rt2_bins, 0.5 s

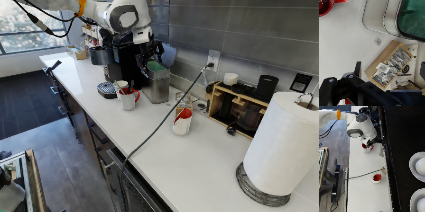R 721 56 258, 33 6 -94, 94 2 33, 88. Camera 249 -579 530, 53 66 -54, 78 -62 0

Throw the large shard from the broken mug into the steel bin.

0 119 69 124 120 153 128 0
